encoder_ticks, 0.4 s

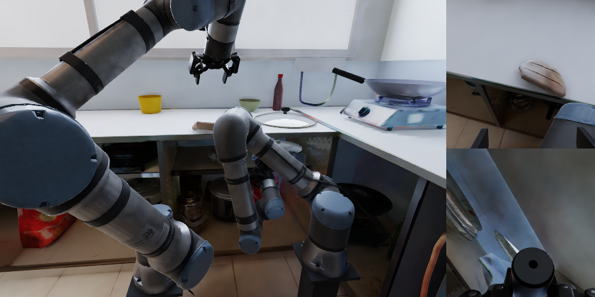R joints -19 -143 -140 -213 21 259, 445 -163 488, 97 -6 25, -24 -49 83, 35. L joints -136 -58 -89 -101 124 -54, 203 90 882, 62 16 -76, 25 -97 0, 88. Camera -554 122 935, 93 -9 -35, -10 -100 0
1830,423,452,-378,2289,4990,35,499,1394,1036,894,3462,1430,88

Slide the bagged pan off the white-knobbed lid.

1823,398,423,-373,2311,5038,0,499,1394,1036,894,3462,1430,88
